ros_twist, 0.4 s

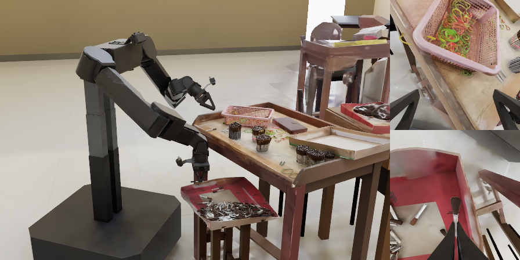R 413 -77 -172, 0 0 -100, -46 89 0, 2. L 368 224 65, 78 -3 -63, 27 -89 37, 99. Camera 998 -1725 695, -33 88 -34, 94 35 0

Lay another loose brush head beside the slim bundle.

right_twist: {linear: {x: -0.013, y: 0.012, z: 0.057}, angular: {x: 0.00, y: 0.01, z: -0.53}}
right_gripper: {position: 0.000}
left_twist: {linear: {x: 0.000, y: 0.000, z: 0.000}, angular: {x: 0.00, y: 0.00, z: 0.00}}
left_gripper: {position: 0.099}
